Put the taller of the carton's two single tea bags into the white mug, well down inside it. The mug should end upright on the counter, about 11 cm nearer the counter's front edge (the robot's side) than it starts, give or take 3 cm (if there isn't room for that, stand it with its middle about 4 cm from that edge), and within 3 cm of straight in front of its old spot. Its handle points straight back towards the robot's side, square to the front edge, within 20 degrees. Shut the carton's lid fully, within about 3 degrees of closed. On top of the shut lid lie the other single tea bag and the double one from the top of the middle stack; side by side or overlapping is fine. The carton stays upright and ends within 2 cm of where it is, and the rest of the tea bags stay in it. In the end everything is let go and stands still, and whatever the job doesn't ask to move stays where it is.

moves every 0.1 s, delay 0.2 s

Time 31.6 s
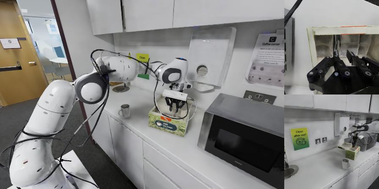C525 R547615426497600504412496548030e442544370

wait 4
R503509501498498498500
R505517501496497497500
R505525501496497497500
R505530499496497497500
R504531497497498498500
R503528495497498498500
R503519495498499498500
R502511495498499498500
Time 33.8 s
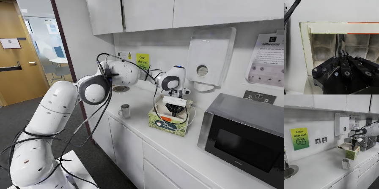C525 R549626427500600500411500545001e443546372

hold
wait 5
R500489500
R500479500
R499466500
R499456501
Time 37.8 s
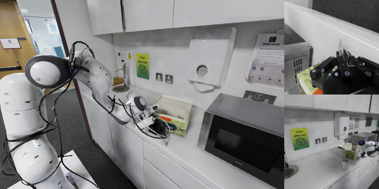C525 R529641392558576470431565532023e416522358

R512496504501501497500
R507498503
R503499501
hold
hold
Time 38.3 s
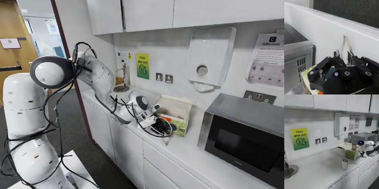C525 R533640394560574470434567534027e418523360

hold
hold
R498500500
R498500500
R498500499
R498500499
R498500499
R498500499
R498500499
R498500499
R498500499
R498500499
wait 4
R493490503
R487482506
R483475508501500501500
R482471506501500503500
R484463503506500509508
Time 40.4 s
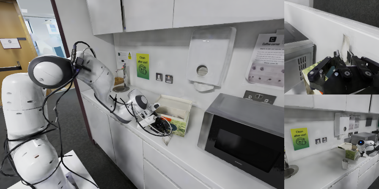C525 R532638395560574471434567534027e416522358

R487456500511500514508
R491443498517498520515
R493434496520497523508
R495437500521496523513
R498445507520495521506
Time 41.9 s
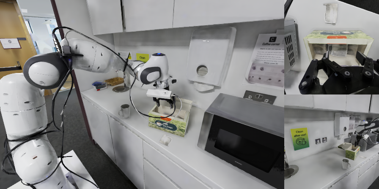C525 R533605423516598512413508549084e417522358

R513520522502497505500
R507513516502497504500
R503507513503497504500
R500504513503497504500
R499505513503496504500
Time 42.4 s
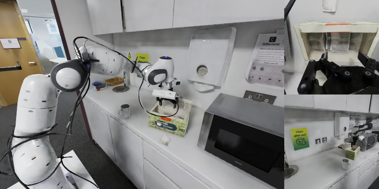C525 R539611431512599513412504548088e426530367

R499506512503496504500
R501506510502497503500
R502506507
R502504504
R501501502
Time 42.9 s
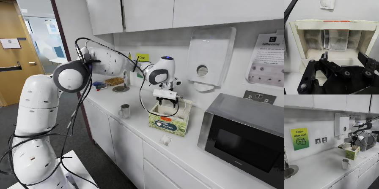C525 R538611433508598515411500546088e427531367

hold
R499498499
R498498499
R498499498
R498499498
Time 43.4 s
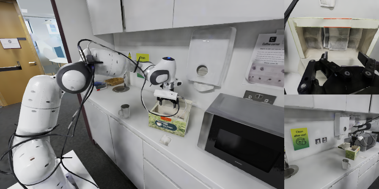C525 R539612435508598516411500545088e429532368

R498499498
R498499499
R498499499
R498499499
R499511500
R500522502
R502535503
R505545506
R507544507
R508540507
R508532506
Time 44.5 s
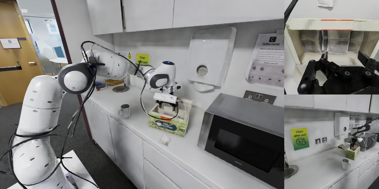C525 R538621435506599515411499545088e430534369

R508526506
R507523505
R507522505
R506517504
R506512503
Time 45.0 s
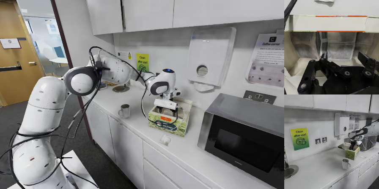C525 R539630436506599515411499545088e432537372

R505507503501501498460
R505505503501501498460
R505504503501501498460
R504505503501500498460
R503505502501500499460
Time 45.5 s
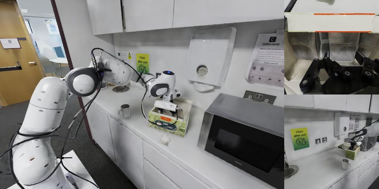C525 R540632437506599515411499546071e433538372

R502505501500500499460
R502505501500500499460
R501505501500500499460
R501505501
R500505501
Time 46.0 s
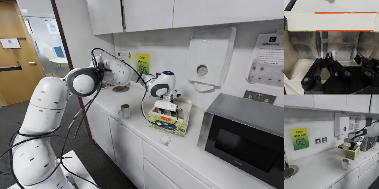C525 R540632437508598516411500546065e433538372

R500504501
R500504501
R500504500
R500504500
R500503500
R500503500
R499503500
R499503500
R499503500
R499503500
R499503500
R499503500
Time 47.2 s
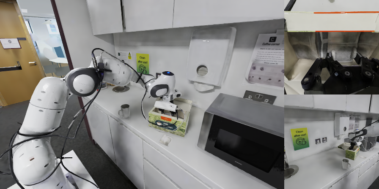C525 R541633437508598516411500546065e433537372

R499503500
R499503500
R499503500
R499496500502500499490
R499488499505500498490
R498484499509500496490
R496480497511499495490
R494477495512499495490
R492474493513499494490
R490470492513499494490
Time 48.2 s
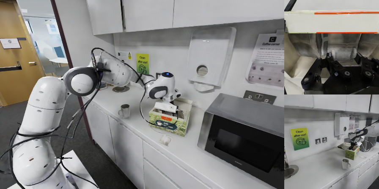C525 R543632439513596524411501546065e432536371

R489469492513499494490
R487468493513499494490
R487468493513499494490
R487468494512498495490
R488467494512498495490
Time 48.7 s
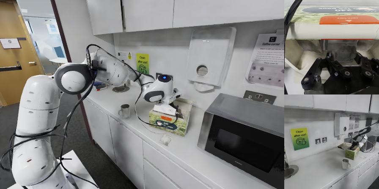C525 R543626438522590539412501547065e429531365

R489472495508498497490
R490477495505498498490
R491482497503498499490
R492485499
R493486499
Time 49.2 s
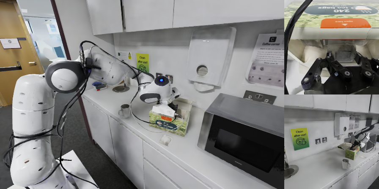C525 R542621437526584548412500547065e425527361

R493486499
R494487498
R494490498
R495495498
R497499499
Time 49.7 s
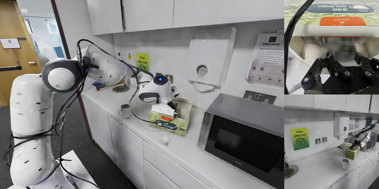C525 R541617437527583550412501547065e424526360

R499502500
R500503501
R501502501
R502502502
R502501502
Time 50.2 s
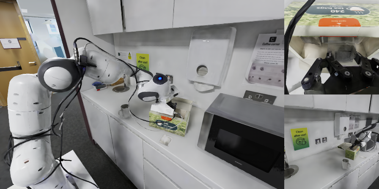C525 R540617436526583550411500546065e423525359

R503501501
R503501501
R503501501
R503501501
R506497508
R510493514
R513489521
R516487524
R515483524498501501490
R515479522496501501490
R511470516494502502490
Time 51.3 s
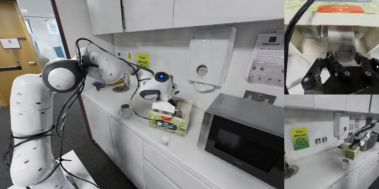C525 R542614441525582552411499545065e424526360

R509461510492502503490
R504462502489503505490
R501466496486503506490
R494470489479503508490
R489472485474503510490
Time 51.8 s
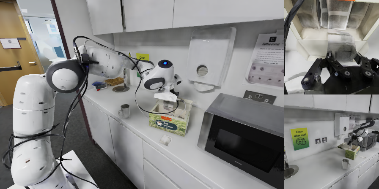C525 R543602446521586547410498543065e426528362

R487476488474503510490
R488481492476504508490
R482489503483504504490
R474496512488505500490
R457501524492504498490
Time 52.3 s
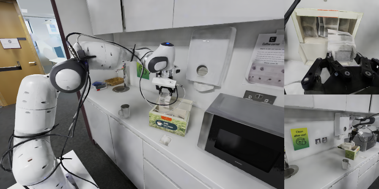C525 R535591441507597524409496542065e426529365

R441502530494504498490
R428502532496504498490
R423501531497504497490
R425504527498504497490
R429509523499504497490
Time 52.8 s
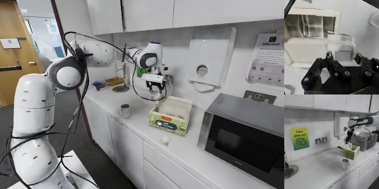C525 R514592456504599517410497543065e420527367

R447527512499504496490
R463544502499504496490
R480563492499504496490
R490574486499504496490
R497572489499504496490
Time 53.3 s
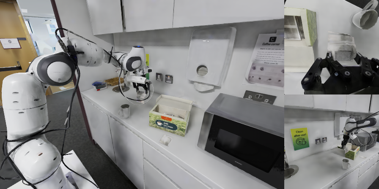C525 R493603465504599516410497543065e412523366

R500566495499503497490
R506552510500502497490
R512542523501502497490
R516534533501502497490
R520529539
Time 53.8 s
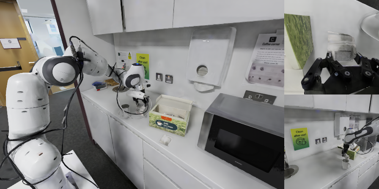C525 R493628464506599514411499545065e414526370

R522527542
R523528542501502498490
R522526538502502498490
R520523533502502498490
R517518528502502499490
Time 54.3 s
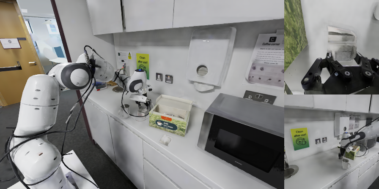C525 R498638473506599514410499544065e419534379

R515513523501502499490
R513510521501502499490
R510509519
R507506515
R505503511
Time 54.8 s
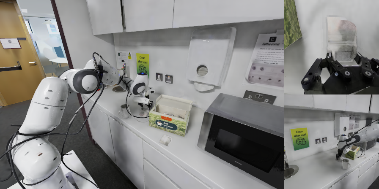C525 R502645481507599515410500544065e424542386

R503500508501503499524
R502498506501503499524
R501498505501503499524
R501498504500502499516
R501500503500501499507
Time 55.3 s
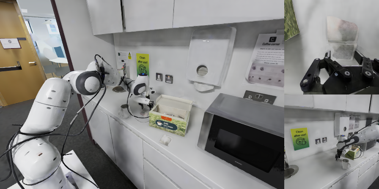C525 R503646483507599515410500545077e425544387

R501501502
hold
hold
hold
hold
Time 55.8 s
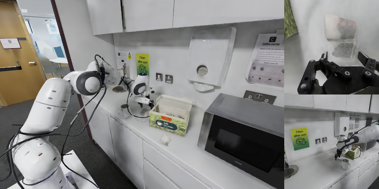C525 R503646484507599516411499546088e425544387

hold
hold
hold
hold
hold
hold
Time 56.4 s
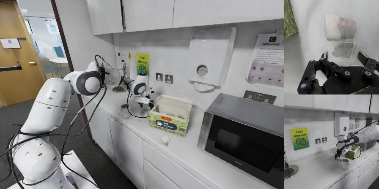C525 R503646484508599515411500546088e425544388

hold
R500487499
R500473499
R500458498
R498446495
R499445492498504502500
R500448491498507503500
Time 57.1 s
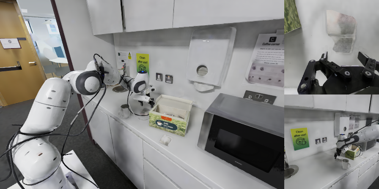C525 R505638485510598517411501546088e424543387

R506445489498513503500
R512442489497519503500
R517436489497523503500
R520432490497525503500
R522442491497524503500
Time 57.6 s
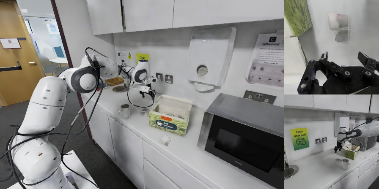C525 R508619483510598514419500559088e423540384

R525455492497522502500
R532474494502523499492
R538488495506525496492
R551500490510531493483
R562505487514536490490
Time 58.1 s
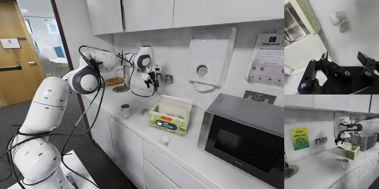C525 R519598479515598511445499583080e426542384

R571510482517540488480
R574514478518543487489
R575516476518544487479
R575516477518545486488
R572514479518543486479
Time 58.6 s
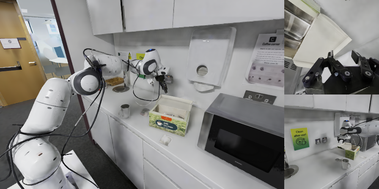C525 R545599474537591517487487598057e429545385

R570513482517542486489
R560509487514535488485
R552506492512529489494
R538504498508520492494
R528502500506513494500
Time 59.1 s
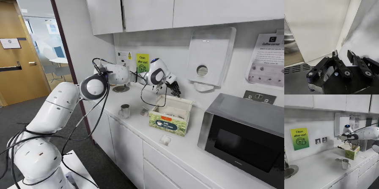C525 R572604464561579508538462585030e435556389

R518500501503507497500
R511499499501503499500
R506498498
R503499497
R502500497
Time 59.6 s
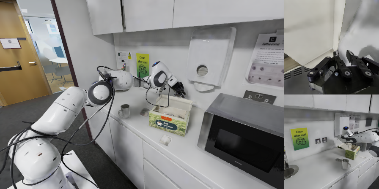C525 R578605465566575505544456578029e439564391

R501501496
R502502497
R501502498
hold
R499501501
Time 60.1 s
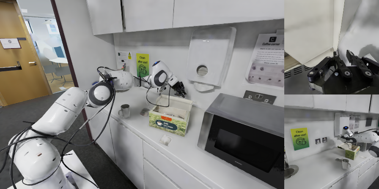C525 R579604464566575504545457578029e440565391

R499501502
R498500502
R499500501
hold
hold
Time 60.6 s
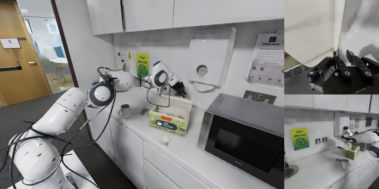C525 R579604464566575504545457578029e440566391

R501508501
R503515501
R505522502
R506525503
R508524504
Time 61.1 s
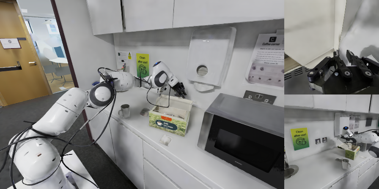C525 R579607464565576504545457578029e441566391

R508521505
R507512505502500498500
R506505505502500498500
R504499504503500498471
R503496504502500498472
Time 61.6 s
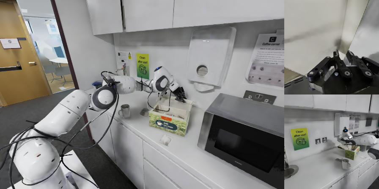C525 R580616464564577503546459579029e442571391

R503496503502500498475
R502496503502500498485
R501487500502500499488
R499477497501500499489
R497466492501500499489
